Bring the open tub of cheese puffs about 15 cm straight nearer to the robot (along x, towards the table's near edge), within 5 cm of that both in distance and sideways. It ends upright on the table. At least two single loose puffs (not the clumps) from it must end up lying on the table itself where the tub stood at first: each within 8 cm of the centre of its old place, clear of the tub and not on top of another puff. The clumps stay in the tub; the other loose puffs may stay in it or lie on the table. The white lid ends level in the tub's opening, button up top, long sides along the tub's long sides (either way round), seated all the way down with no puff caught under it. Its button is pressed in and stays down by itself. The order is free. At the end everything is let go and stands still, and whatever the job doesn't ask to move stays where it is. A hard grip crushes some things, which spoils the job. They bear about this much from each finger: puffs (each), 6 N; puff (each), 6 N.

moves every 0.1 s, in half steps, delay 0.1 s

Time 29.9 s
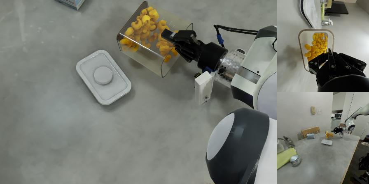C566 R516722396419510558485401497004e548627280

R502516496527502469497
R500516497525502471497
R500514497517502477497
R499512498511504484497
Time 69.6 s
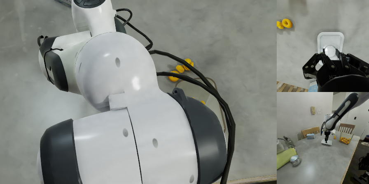C566 R475749377500600500418500443050e498615283

R500448497
R511400484500508500490
R523358465498516501490
R545324433497528500490
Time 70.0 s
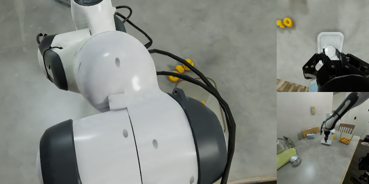C566 R475746379500600502417501445049e499613282

R564304402496538501490
R583308367494544502490
R593324344492546503490
R602354323492542503490
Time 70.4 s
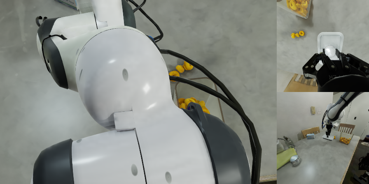C566 R483725375501600503408502460049e501601271

R605380310494540505490
R602404307494534505490
R599418310495530506490
R576434335495524506490
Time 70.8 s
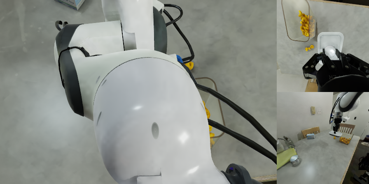C566 R499711357503600502402503478049e506588252

R553444362496518508490
R526456398498512507490
R504466426498508507490
R493472445498504507490
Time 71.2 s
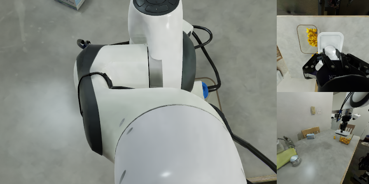C566 R508706344502600501401503486049e509583239

R492476456496502505490
R493476460496502505490
R491476462498502507490
R492476466498502507490
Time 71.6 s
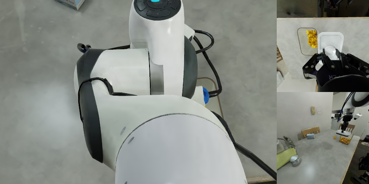C566 R509706341502600501401502487049e509582237

R495474476
R498478487
R500486497
R501496502
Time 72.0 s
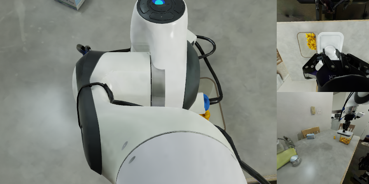C566 R507703337500600500401500490049e509581232

R502502503
R502506506
R502506506
R500506507
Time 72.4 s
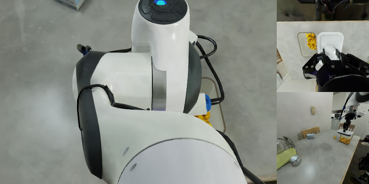C566 R507702336499600500401499488049e509581230

R500506507
R500506507
R499504508
R499504508
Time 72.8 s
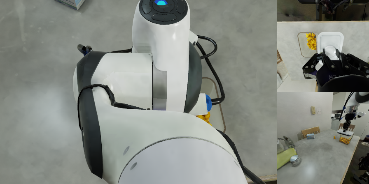C566 R508703336499600500401499488049e509581231

R499500508
R500498510
R502498509
R500498507
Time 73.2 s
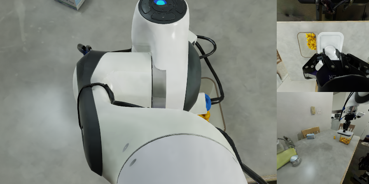C566 R508703337499600499401499488049e509581231

hold
hold
hold
hold
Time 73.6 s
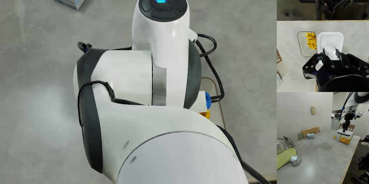C566 R508703337499600500401499488049e509581232

hold
R528500501
R557502502
R600502507
R631504511
R642504513
